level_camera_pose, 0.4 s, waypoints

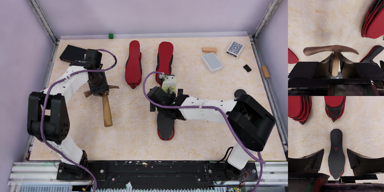R 64 887 452, -1 70 71, 100 2 -1, 86. L -215 868 502, 6 95 30, 96 -13 24, 23. Camera 956, -3 87 49, 100 3 0
R516722363499570571600502499086 L446717376506595530596487524023

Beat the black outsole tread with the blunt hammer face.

R516723362501570572600500498087 L444723371504598520596491526000
